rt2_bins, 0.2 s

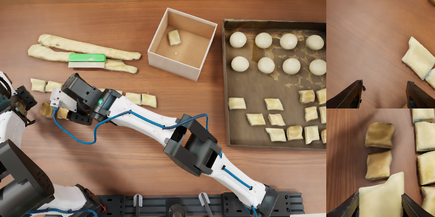R 298 316 70, 12 64 -76, 99 -17 2, 40. L 336 491 81, 50 36 -78, 58 -81 0, 45. Camera 38 27 919, 29 0 -96, -2 -100 -1

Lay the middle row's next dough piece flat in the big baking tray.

0 128 129 127 128 128 128 152 128 128 128 128 128 128 133
